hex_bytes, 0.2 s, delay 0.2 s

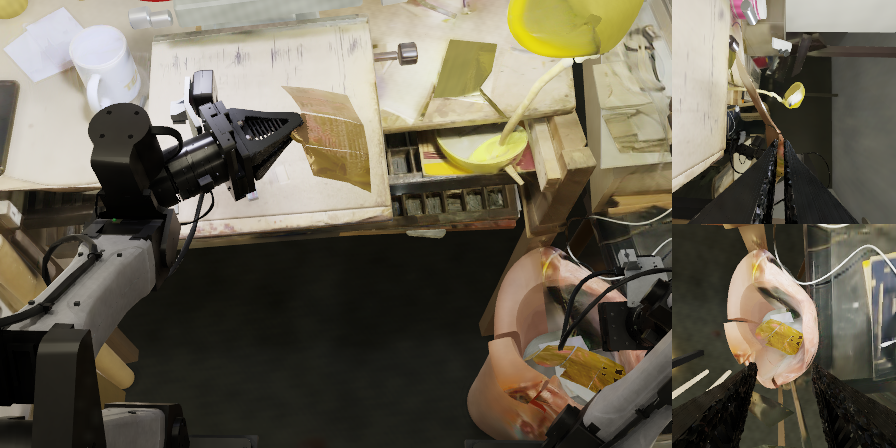R 400 973 331, 6 95 30, 100 -6 1, 60. L -64 618 446, 87 5 49, 4 -100 2, 8. Camera 854, -2 89 46, 100 2 0

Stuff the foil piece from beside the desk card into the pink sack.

7FD7F78057FC7F47F25B8800800800800800800FFF
